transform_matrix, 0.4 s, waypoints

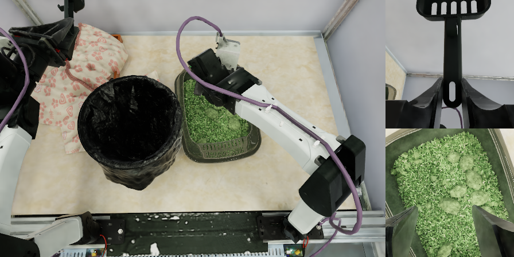R 407 -83 159, 69 -15 -71, -23 -97 -3, 69. L 447 271 372, 97 -26 -1, 3 4 100, 21. Camera 39 3 789, 35 -2 -94, -2 -100 1
right matrix: 0.690 -0.235 0.685 0.407 -0.186 -0.972 -0.146 -0.083 0.700 -0.027 -0.714 0.159; gripper: 0.069
left matrix: 0.259 0.026 0.966 0.447 0.965 0.040 -0.260 0.271 -0.046 0.999 -0.015 0.372; gripper: 0.021

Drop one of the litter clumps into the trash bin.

right matrix: 0.688 -0.563 0.457 0.394 -0.483 -0.826 -0.289 -0.084 0.541 -0.022 -0.841 0.067
left gripper: 0.000
